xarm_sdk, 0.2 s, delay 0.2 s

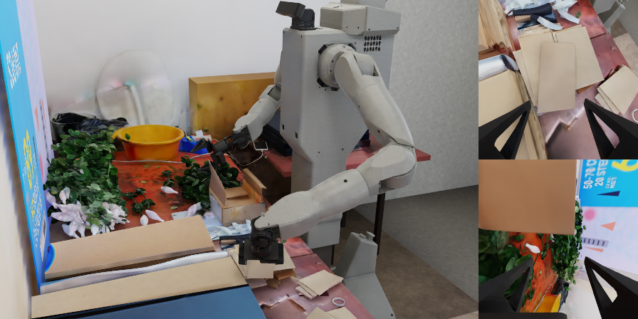R 446 -255 210, 93 -2 -38, 38 -1 93, 89. L 433 442 111, -23 -53 -82, -92 39 1, 89. Camera 965 1699 949, -32 -88 -34, -94 34 0
right.set_servo_cartesian([446.2, -255.2, 209.7, 112.1, -0.1, 88.9])
right.set_gripper_position(842)
left.set_servo_cartesian([433.4, 442.1, 111.1, 179.2, -35.1, -112.3])
left.set_gripper_position(843)

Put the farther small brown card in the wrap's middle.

right.set_servo_cartesian([445.9, -257.6, 210.4, 112.1, -0.1, 88.9])
left.set_servo_cartesian([435.7, 441.3, 108.8, 179.3, -34.8, -113.3])
